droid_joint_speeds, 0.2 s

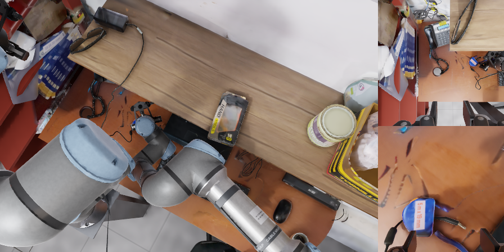R joints -18 -188 -54 -11 82 24, 405 373 102, 22 22 -95, 72 -70 1, 78. L joints -18 -80 -118 -69 81 72, 295 643 781, 18 0 -98, 0 -100 0, 35. Camera 131 -1 1724, 21 11 -97, 47 -88 0

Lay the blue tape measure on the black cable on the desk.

[-0.10, 0.32, -0.58, 0.26, 0.10, -0.30, 0.11, 0.00, 0.00, 0.00, 0.00, 0.00, 0.00, 0.60]
